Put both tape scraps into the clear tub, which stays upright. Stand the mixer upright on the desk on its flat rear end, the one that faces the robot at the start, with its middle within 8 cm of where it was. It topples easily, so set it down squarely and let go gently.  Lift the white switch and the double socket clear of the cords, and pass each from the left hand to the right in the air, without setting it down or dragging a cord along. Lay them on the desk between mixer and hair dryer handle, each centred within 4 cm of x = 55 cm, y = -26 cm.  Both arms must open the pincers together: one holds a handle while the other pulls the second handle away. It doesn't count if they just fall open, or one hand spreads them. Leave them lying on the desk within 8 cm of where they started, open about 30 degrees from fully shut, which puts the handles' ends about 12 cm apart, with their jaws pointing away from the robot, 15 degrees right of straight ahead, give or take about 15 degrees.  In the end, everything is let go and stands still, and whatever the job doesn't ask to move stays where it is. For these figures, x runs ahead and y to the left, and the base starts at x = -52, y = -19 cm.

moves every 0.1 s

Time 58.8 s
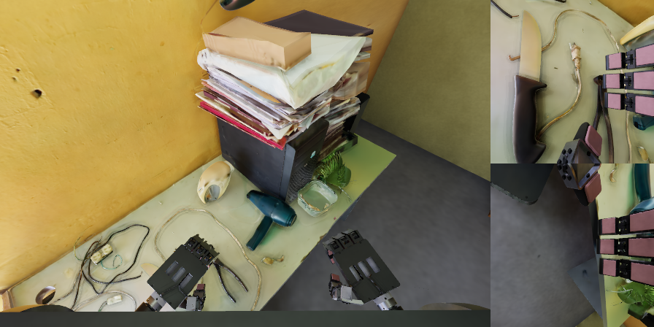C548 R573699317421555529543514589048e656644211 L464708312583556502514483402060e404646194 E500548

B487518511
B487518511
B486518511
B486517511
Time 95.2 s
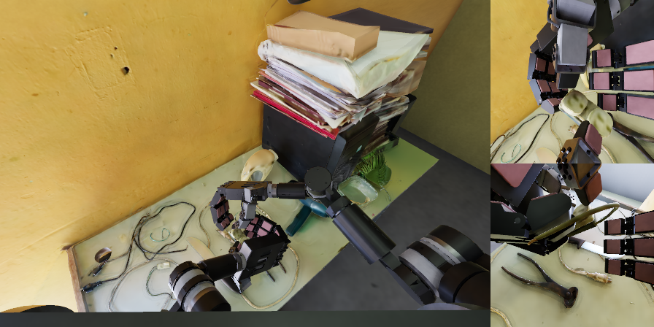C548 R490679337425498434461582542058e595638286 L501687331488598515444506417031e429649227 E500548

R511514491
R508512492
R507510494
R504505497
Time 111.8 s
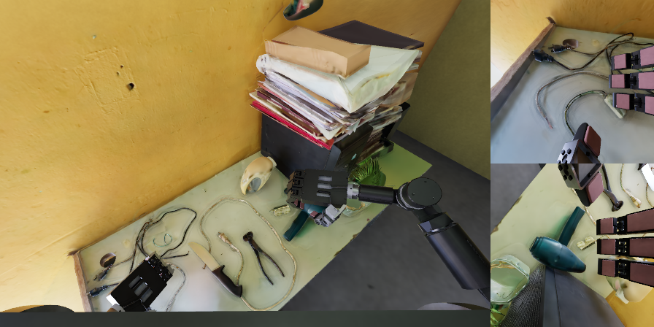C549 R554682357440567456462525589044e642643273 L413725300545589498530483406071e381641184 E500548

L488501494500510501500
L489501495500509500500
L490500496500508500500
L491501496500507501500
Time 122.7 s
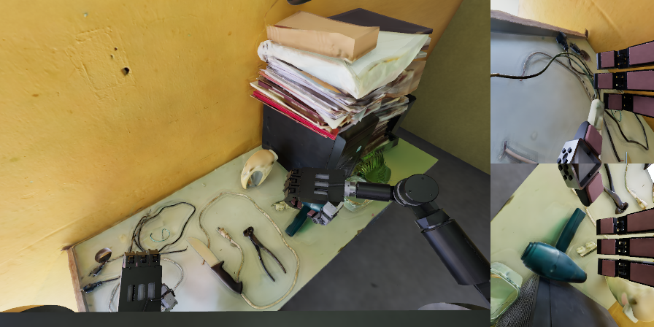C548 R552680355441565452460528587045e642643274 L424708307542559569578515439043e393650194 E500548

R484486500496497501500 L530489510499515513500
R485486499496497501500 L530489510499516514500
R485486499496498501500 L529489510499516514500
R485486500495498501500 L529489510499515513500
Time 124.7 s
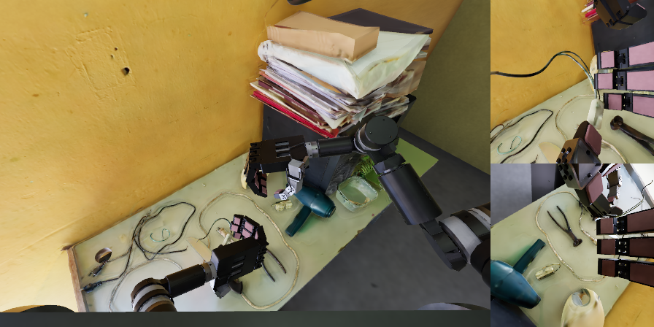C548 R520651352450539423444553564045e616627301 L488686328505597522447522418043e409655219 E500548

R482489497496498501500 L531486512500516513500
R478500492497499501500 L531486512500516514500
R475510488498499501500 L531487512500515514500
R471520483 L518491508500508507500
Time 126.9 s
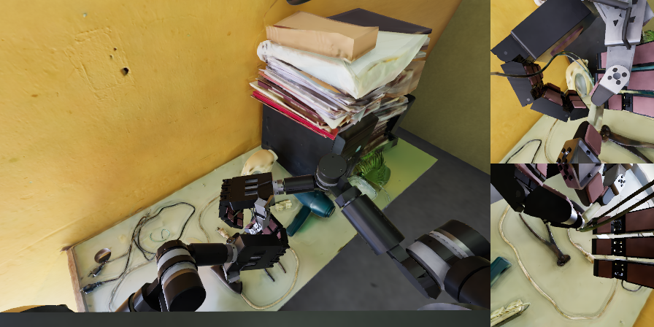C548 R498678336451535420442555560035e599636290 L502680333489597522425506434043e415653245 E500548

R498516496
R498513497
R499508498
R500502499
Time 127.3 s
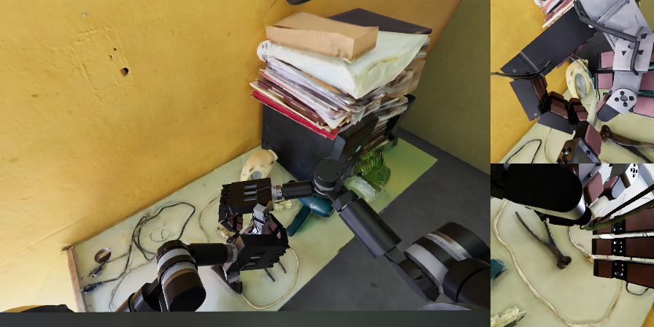C548 R498683335451535420442555560035e598637289 L502680333489597522425506434043e415653245 E500548

R500500500500499500492
R500500500500499500492
hold
hold
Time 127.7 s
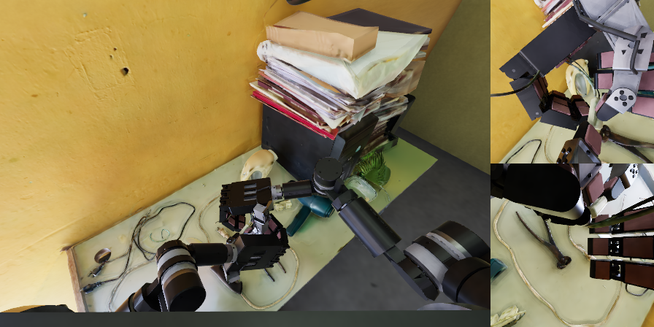C548 R498682335452535420441555559027e598636289 L502680333489597522425506434042e415653245 E500548

hold
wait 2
R500501500500500500491
R500501500500500500491
hold
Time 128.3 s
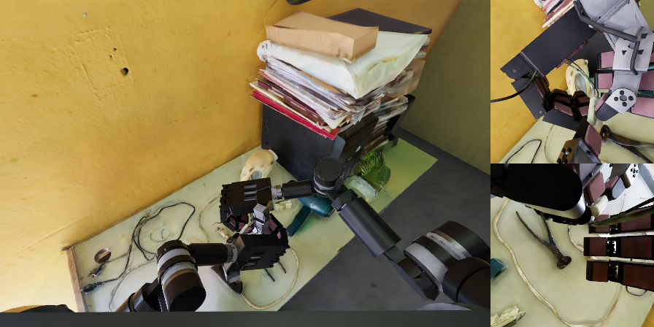C548 R498683335452535420442555559018e598636289 L502680333489597522425506434043e415653245 E500548

hold
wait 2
R500500500500500500492
R500500500500500500492
hold
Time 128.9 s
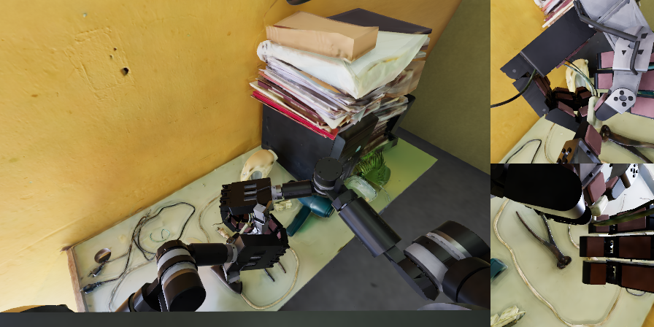C548 R498683335452535420442555559009e598636289 L502680333489597522425506434042e415653245 E500548

hold
hold
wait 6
L498500499
L497500497
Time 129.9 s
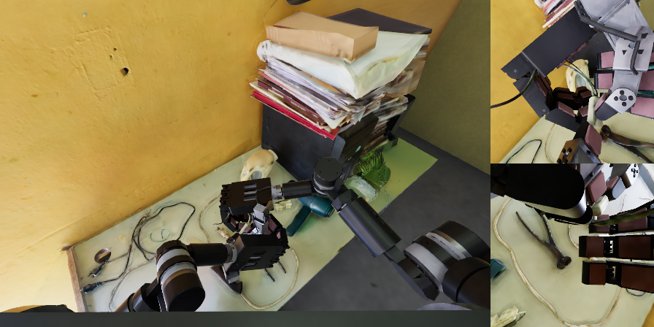C548 R498682335452535420441556559009e598636289 L502680333489597522425507434043e415653245 E500548

L497501497500500500513
L497502497500500500512e491502504
L496508496500500500515e488503502
L495514496501500501511
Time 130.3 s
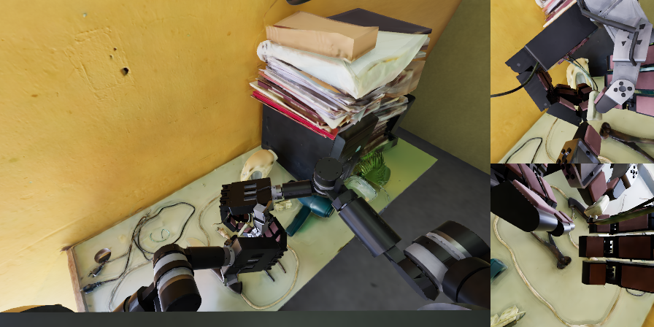C548 R498682335452535420441556559009e598636290 L500682332489597522425507434065e411654244 E500548

R501491502 L494512488
R503481504 L493506482
R503477507 L492501477
R502476508 L491498473
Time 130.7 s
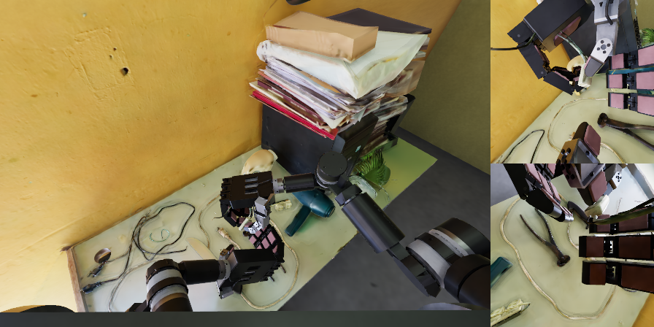C548 R498675337452534419441556559009e599635292 L497683324489597523425507434066e409656238 E500548

R499474513 L495499484
R496472518 L499500495e495501501
R497483512 Le496501505
R499496503
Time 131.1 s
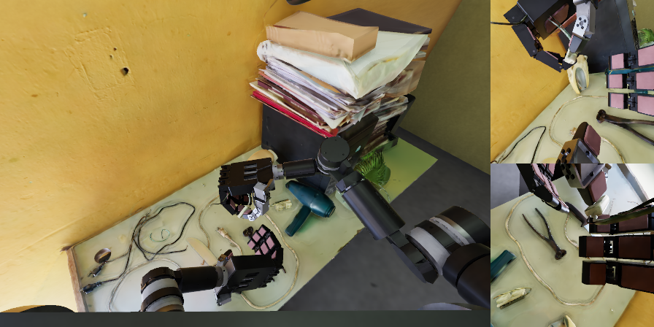C548 R498666342452535420442555559009e599631296 L497683321489597522425506434066e406656235 E500548

hold
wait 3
R512505515506506499500 L475501491
R525510529512512498500 L451501482
R530514532512513497500 L450504482497498497500
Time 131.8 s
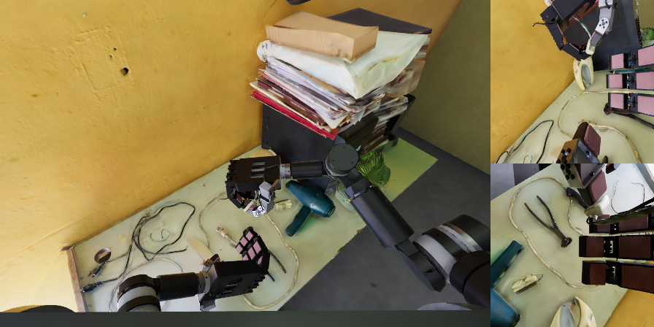C548 R504669350444544430450549571009e604635292 L484683316490597522426507434066e396657230 E500548

R529515531512513497500 L458505485495496494500
R527518530512512497500 L472507491492493489500
R526522528511512497500 L483510496488490484500
R524527525510511498500 L488511498487488482500e489497480
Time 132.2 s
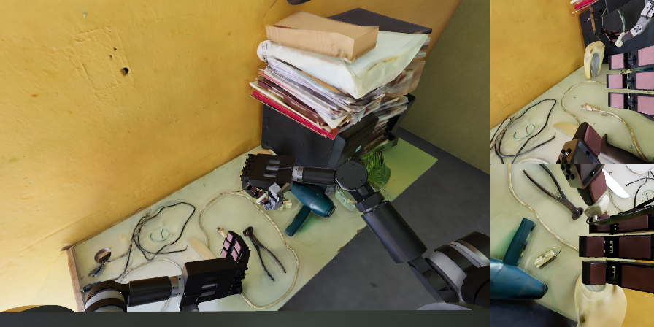C548 R514675362436557449465538586009e610640286 L474685313504599510434510426066e384657223 E500548

R522531523509510498500 L491511499486488482500e492497481
R521533522508510498500 L492511499485488481491
R520534522508510498500 L491511500486488481491
R519535521508509498500 L491512499486488482500
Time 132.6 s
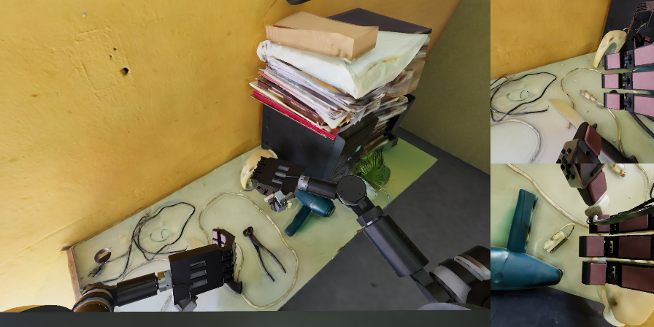C548 R523689373431565468479525595009e612645280 L471689313533594493452510413058e380656216 E500548

R518535520508509498500 L492511499486488482500
R513534513505507499500 L492511499486488481493
R507534507502504500500 L491512499486488481493
R503534503 L491512498485488481500
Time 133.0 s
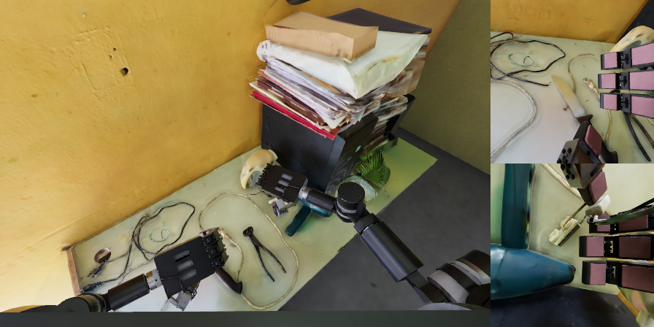C548 R529703380430569481489516598009e611646278 L468694313561578484471503404050e373654212 E500548

R500533500 L492511498485489481500
R499518500 L495507499492494489493
R499504499 L498503500498498497492
hold
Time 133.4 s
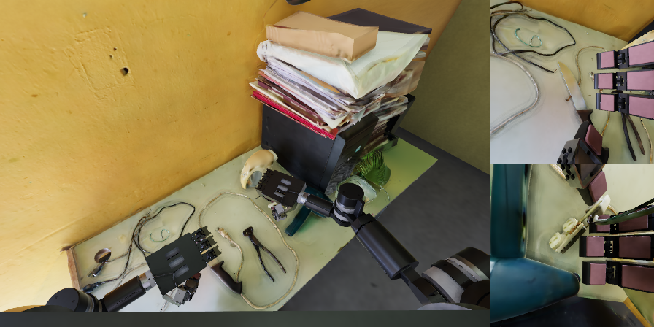C548 R529711380430568481490517598009e607645279 L465696312574564482480495402042e371653210 E500548

hold
hold
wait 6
R500508500
R500515500
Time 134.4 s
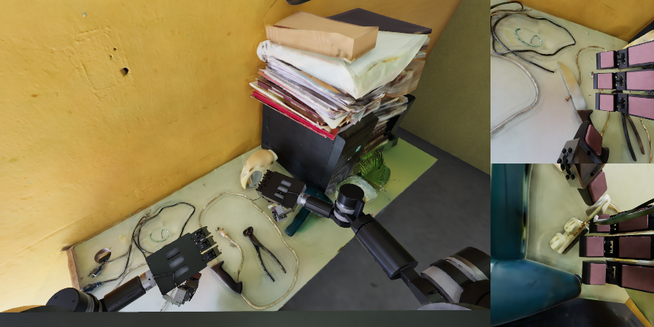C548 R529714380430569481490516598009e607644280 L465696312575564482480495402041e371653210 E500548

R499514500
R499511500
R499505500
hold
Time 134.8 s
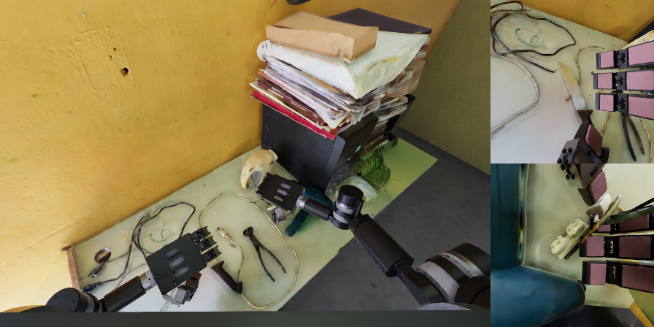C548 R529717380430568481490517598009e604643281 L465696312575564482480495402041e371653210 E500548

hold
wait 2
R500500499
R500500499500500500509
R500500499500500500509
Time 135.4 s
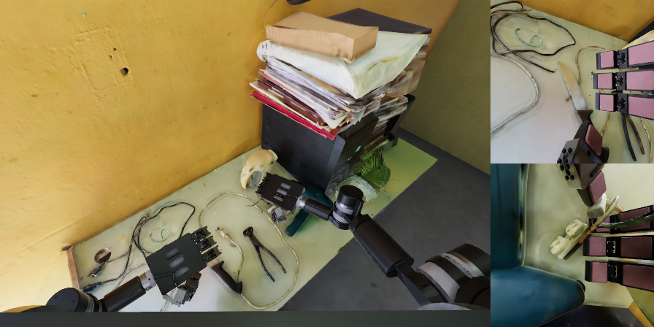C548 R529717380430568481490517598017e605643281 L465696312575564482480495402041e371653210 E500548

R500492499500500500511
R500485499500500500508
R502478497
R503474495
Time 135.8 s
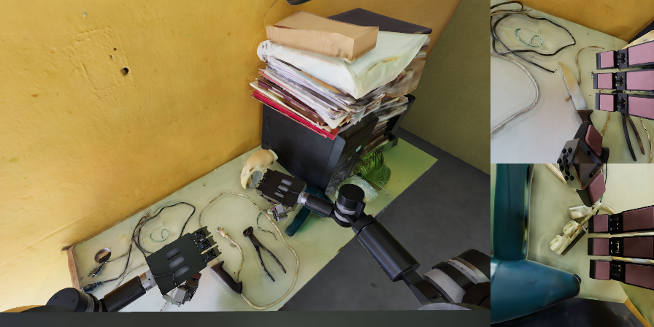C548 R529709379429568480490518598026e609645278 L465696312575564482480495402041e371653210 E500548

R506466491
R508458488
R506475493
R502495499
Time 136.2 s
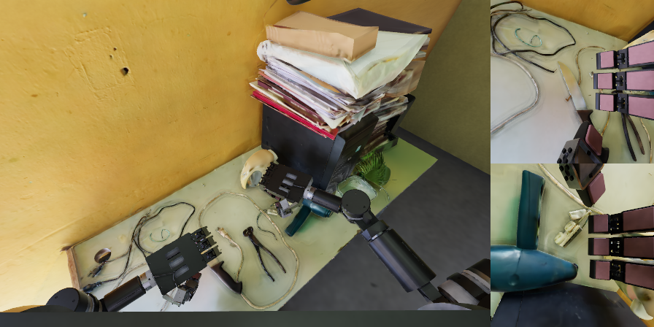C548 R531697375430568481490517598026e616649271 L465696312575564482480495402041e371653211 E500548

hold
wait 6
R507504481500510505500 L513503502500503499500
R513507462501521510500 L525506504500505498500
R514512452501523512500 L529506506500505498500
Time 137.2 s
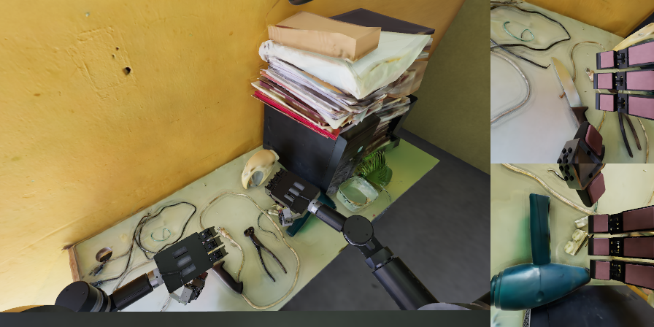C548 R535699366421561497508515598026e616654254 L472698313575563478476495403041e375654215 E500548

R514511452501523512500 L530507506500506497500
R514512452500523512500 L530507506500506497500
R513512452500523512500 L530507506500505497500
R514512453501523511506 L530506506501505497500
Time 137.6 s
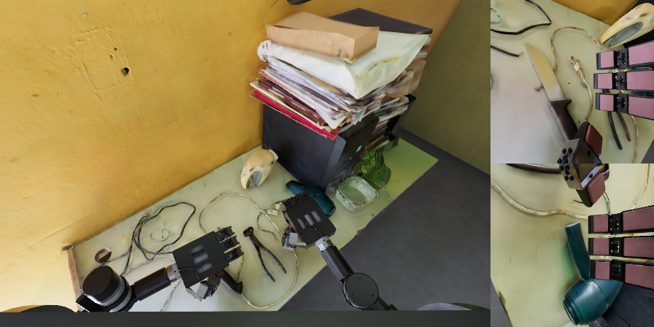C548 R542702347416545529540518590028e618657230 L485702316575560472467497406041e383657224 E500548

R512511453501523511506 L529506506500506497500
R509511455501522511500 L529507505500506497500
R508512456501521511500 L530507506500506497500
R495518466500514508500 L530507506500505497500
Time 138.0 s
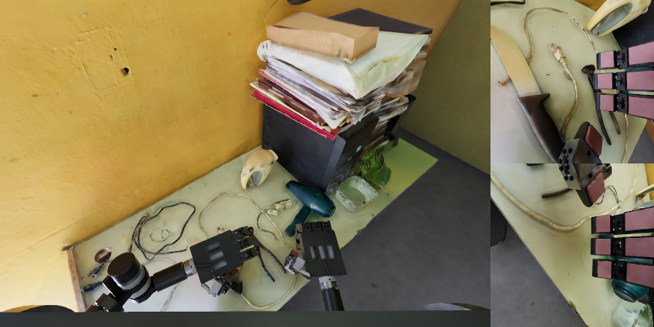C548 R547706331422532554562525574032e614656216 L496704318575557466460498408041e391657232 E500548

R483523476500508504500 L530507506500505498500
R479522486500504501505 L527509505500504498500
R477520492500501500505 L523510506
R482515496 L522512506
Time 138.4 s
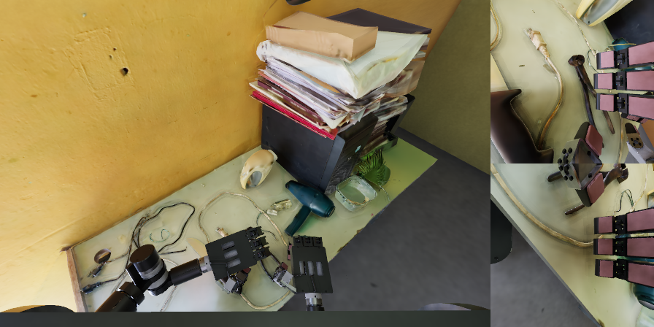C548 R538716323425529560566527570037e601656218 L508709321574556463455500411041e402656242 E500548

R486511498 L523513506499501500500
R493506499 L524514506
R498501500e493498495 L524515506
Re495498494 L514508503
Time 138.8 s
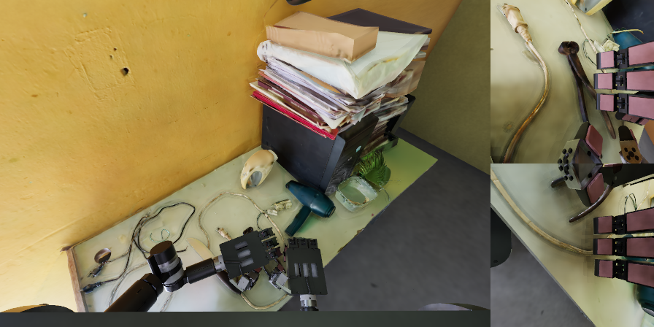C548 R536718323425529560566527570037e597655219 L517715323574556462454500411041e412652250 E500548

L504501501
hold
hold
hold
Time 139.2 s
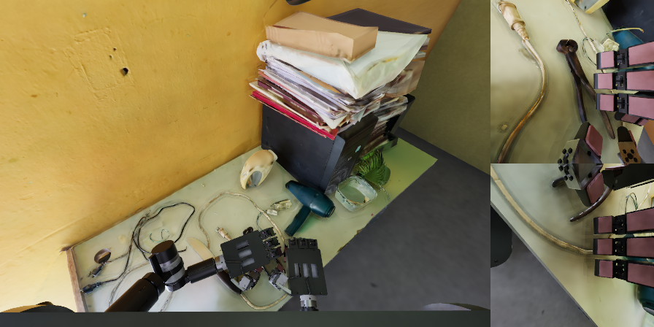C548 R536718323425529560566527570037e596655218 L518716323574556462454499411041e413652251 E500548

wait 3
R499505500
R498510499
R499506500e498500504 Le500500501
R499503500 L499508500
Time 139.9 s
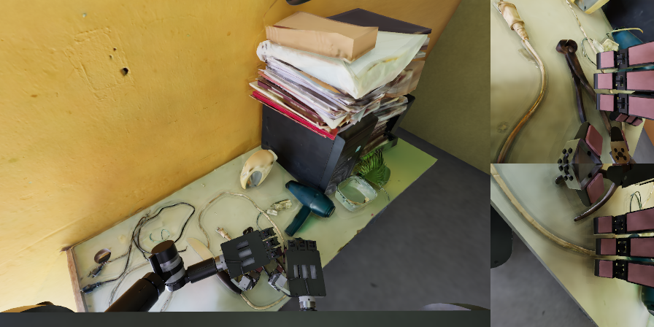C548 R536721323425529560566527570037e595655220 L518716323574556462454500411041e413652251 E500548

Re502501502 L499508500e504497507
R500503500 L500511501
R500502500e501501502 L500509500e506496510
R500503500 L500505500
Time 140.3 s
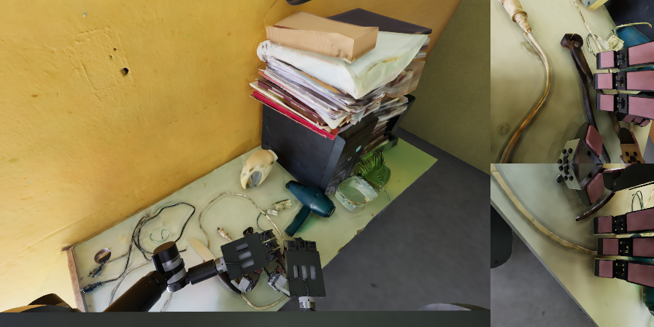C548 R536722323425529560566527570037e595655221 L517720323574556462454499411041e415650254 E500548

R500503501e501501502 L500504500e503498506
R500504501 L500505501
R500504500 L500507500
R500502500e502501502 L500505500e504496509
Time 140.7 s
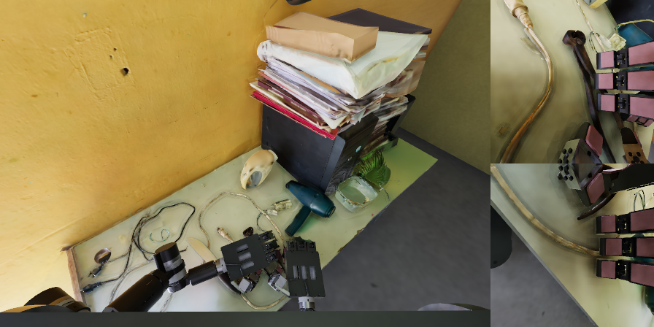C548 R536723323425529560566527570037e594655223 L517722323574556462454500411041e417649258 E500548

R500503500 L500506500
R501504501500499500490 L501504500
R503504501499500500490 L502502500
R503503501500500500492 L503501501500500500492
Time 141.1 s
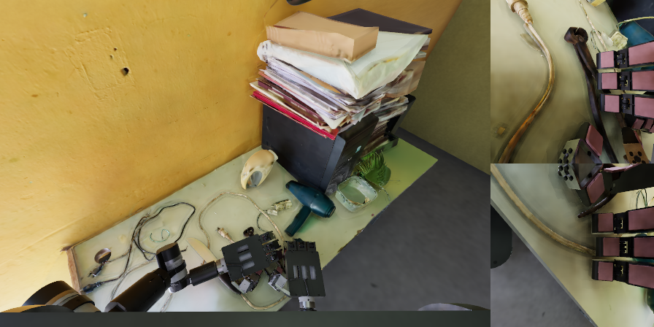C548 R536724323425529559566528570021e595655223 L518723323574555462454500411037e419647260 E500548

R502502501500500500491e492497494 L503501501500500500492
R501501501500500500493e492497493 L501500501500500500493
R502502499499501500492 L500500500500500500491
hold
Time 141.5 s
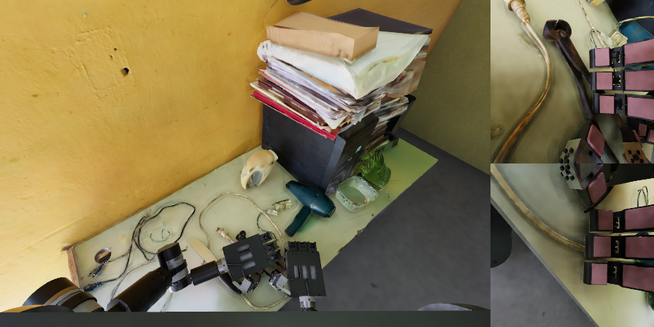C548 R537725323425529560566528570008e593655222 L519723324574555462454500411024e420647262 E500548

hold
hold
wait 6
R500501501499497495500 L499500499
R501501503498494491500 L498500498500501499500
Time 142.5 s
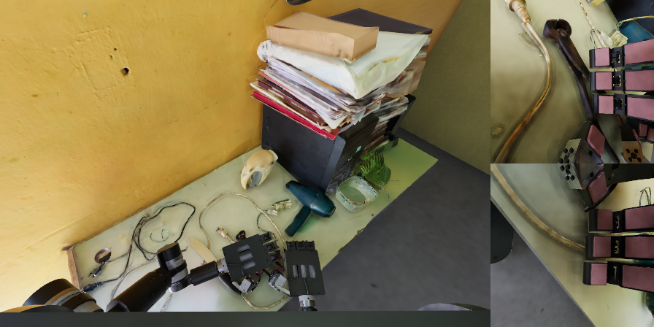C548 R536725324425532558566526571008e594655222 L518723323574555462454500411024e419647261 E500548

R502501503498494491500 L497500498e497501501
R503501503498495490500 L497500499
R502501503497494490500 L497500498501501500500
R502501503497494491500 L497500498
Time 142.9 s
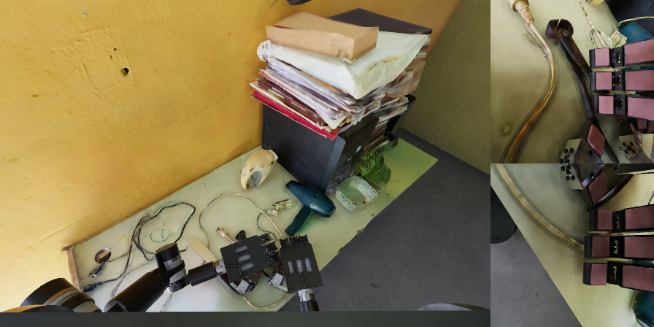C548 R537725325426546549562519576008e598656220 L517723323574555461453500412024e418647261 E500548

R503500504499494495500 L497500497
R503500504500494499500 L497500496500502500500
R505501505500494500500 L496500495
R504501505500493500500 L496500496
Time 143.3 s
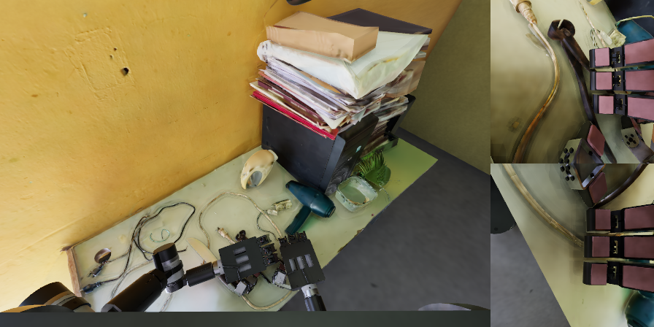C548 R538726327423550541555517582008e605657221 L516723321573555460451501413024e416649259 E500548

R504500505500493500500 L496500495500501500500
R504500506500493500500 L496500495500502500500
R504500506501493500500 L496500496
R504499506501493499500e513501504 L496500496500502500500
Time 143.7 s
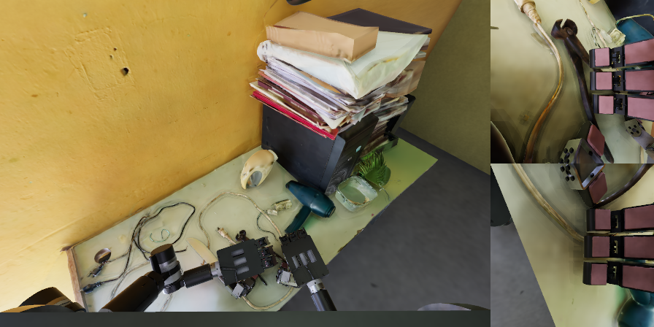C548 R539726329419549532545517587008e612657224 L514723319572555458449501414024e414650257 E500548

R503500503500496499500e505500500 L498501497
R502500501
hold
hold
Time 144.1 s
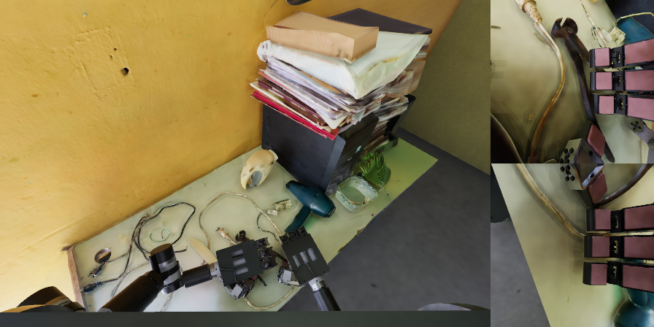C548 R540726329419550531544517588008e613657223 L514723318572555457449501414024e413650257 E500548

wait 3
R499498499 L499497500
R498495499 L498495499
R498489499500500500507 L497494499500500500507
R498484499500500500507 L497493499500500500507
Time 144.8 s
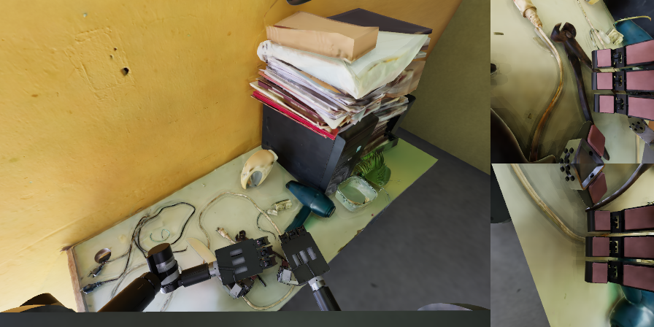C548 R539723329419550531544517588013e613657222 L513721318572555457449500414030e411652254 E500548

R500476498500501501515 L498482499500500500510
R503470499500502502513 L499471499500500500509
R514471497501506506500 L488477499500496503500
R523472494501510510500 L477486499498492506500
